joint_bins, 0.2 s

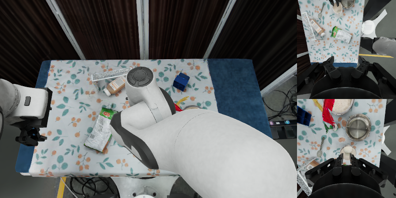R joints 16 4 11 -143 -1 147 79, 420 -35 130, 0 0 -100, -99 11 0, 24. L joints 1 -42 0 -153 0 113 45, 335 255 326, 3 -1 -100, -100 -2 -3, 85. Camera 179 -55 880, 39 0 -92, -1 -100 0

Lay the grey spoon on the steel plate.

126 147 122 153 122 122 139 89 128 128 128 128 128 128 128 255
